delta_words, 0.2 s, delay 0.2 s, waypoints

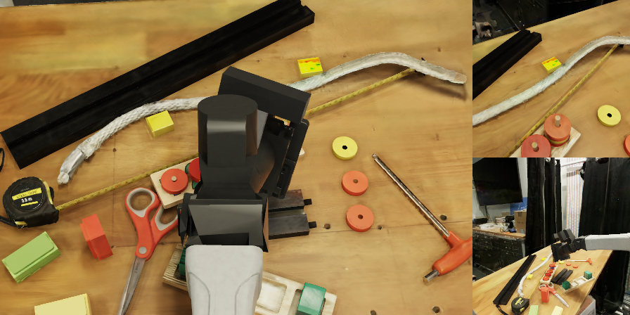R 33 689 431, 31 49 81, 93 4 -37, 48. Camera 777, 0 85 53, 100 0 0

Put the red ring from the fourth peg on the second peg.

R left 1 down 9 away 9 cw 1 open 1
